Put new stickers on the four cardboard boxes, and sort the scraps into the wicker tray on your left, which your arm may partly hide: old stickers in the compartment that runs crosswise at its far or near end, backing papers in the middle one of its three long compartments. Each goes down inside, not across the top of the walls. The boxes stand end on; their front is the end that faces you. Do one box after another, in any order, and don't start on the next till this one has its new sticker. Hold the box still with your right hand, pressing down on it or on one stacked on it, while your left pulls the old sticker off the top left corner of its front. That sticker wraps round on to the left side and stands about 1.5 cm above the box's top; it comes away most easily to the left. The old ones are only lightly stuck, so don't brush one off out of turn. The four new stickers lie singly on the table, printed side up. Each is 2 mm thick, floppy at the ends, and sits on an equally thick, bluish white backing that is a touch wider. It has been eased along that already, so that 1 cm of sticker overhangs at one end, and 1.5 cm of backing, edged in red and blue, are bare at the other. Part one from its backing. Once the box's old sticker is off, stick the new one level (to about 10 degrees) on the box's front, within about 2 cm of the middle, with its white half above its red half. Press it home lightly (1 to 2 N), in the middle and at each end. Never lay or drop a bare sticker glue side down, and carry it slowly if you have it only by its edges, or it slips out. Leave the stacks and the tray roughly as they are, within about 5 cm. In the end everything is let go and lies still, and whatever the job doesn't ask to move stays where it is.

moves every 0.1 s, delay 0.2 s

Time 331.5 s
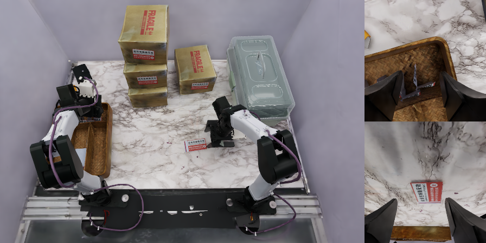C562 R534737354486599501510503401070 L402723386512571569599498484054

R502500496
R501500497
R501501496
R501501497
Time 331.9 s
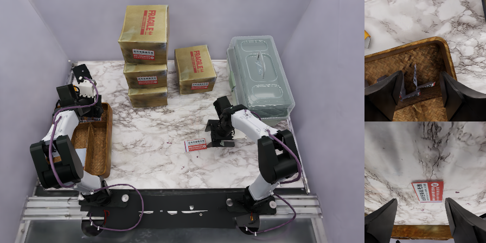C562 R534737355485599501508502400070 L402723386512571569599498484054

R501501497
R501501497
R501501498
hold
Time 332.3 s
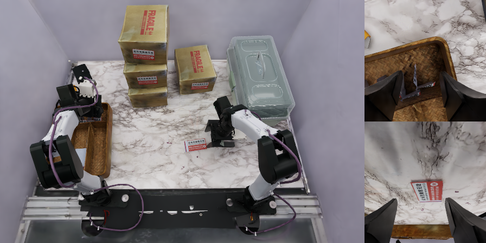C562 R534737354485599500508501400070 L402723386512571569599498484054

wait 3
R500505498500497499500
R499510498500495499500
R499515497500493499500
R498518497500492499500
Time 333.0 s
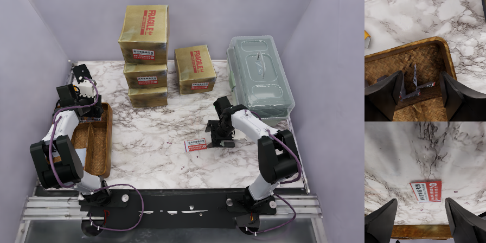C562 R534737354485599500508501400070 L402723386512571569599498484054

R497518496500492499500
R497515498501492499500
R497513499502494500500
R497513499502495500500
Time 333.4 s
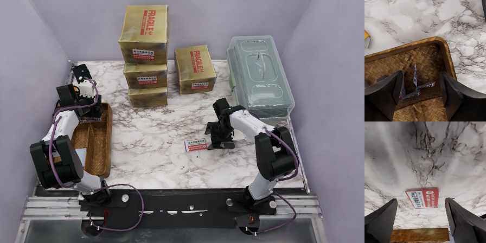C562 R534741353486599497512498401070 L402723386512571569599498484054

R498512498501496500500
R498511499501496500500
R498510499501496500500
R498508499502496500500
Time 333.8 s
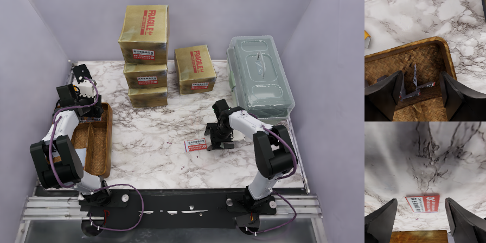C562 R534744353486599497514499401070 L402723386512571569599498484054

R497507498502496500500
R498506498501497500500
R498505498501497500500
R498504498501497500500
